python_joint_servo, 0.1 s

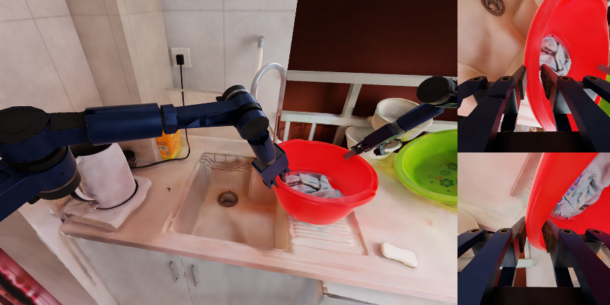R joints -4 23 -73 -59 -52 -15, 672 -450 385, 39 34 -85, -48 87 13, 21. L joints -15 99 -41 87 -55 78, 526 -157 389, 42 -34 -84, 40 -77 50, 20. Torso joints 149. Base. Camera 15 -1 868, 81 1 -58, 0 -100 -1
right.servo_j([-0.072, 0.402, -1.273, -1.027, -0.903, -0.258])
right.gripper.move(0.021)
left.servo_j([-0.268, 1.722, -0.714, 1.526, -0.967, 1.365])
left.gripper.move(0.020)
torso.move(0.149)
base.move(0.000, 0.000, 0.000)

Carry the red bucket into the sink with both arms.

right.servo_j([-0.066, 0.418, -1.283, -1.048, -0.895, -0.228])
right.gripper.move(0.000)
left.servo_j([-0.264, 1.676, -0.777, 1.544, -0.964, 1.340])
left.gripper.move(0.000)
